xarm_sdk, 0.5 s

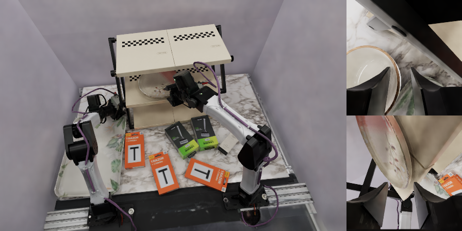R 441 -3 274, 74 26 -63, -60 -19 -78, 41. L 545 268 40, 57 -67 -48, -81 -56 -18, 33. Camera -140 20 962, 55 -4 -83, -10 -99 -2
right.set_servo_cartesian([441.4, -3.4, 273.5, -128.7, 0.7, -71.4])
right.set_gripper_position(421)
left.set_servo_cartesian([544.5, 268.3, 39.8, -159.8, -59.3, -72.5])
left.set_gripper_position(339)

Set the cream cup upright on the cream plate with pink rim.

right.set_servo_cartesian([351.6, -32.4, 297.3, -129.5, -0.2, -71.6])
right.set_gripper_position(427)
left.set_servo_cartesian([547.9, 271.8, 38.6, -158.7, -58.6, -72.0])
left.set_gripper_position(0)
